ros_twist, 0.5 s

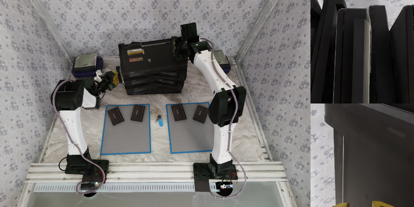R 553 -106 265, 74 29 -60, -56 -22 -80, 13. L 503 222 91, 77 -64 -2, 3 0 100, 33. Camera -121 -32 853, 50 2 -87, 3 -100 -1

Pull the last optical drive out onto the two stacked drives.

right_twist: {linear: {x: -0.013, y: -0.004, z: -0.063}, angular: {x: -0.04, y: 0.12, z: 0.00}}
right_gripper: {position: 0.012}
left_twist: {linear: {x: -0.003, y: -0.003, z: 0.000}, angular: {x: 0.00, y: 0.00, z: -0.02}}
left_gripper: {position: 0.033}
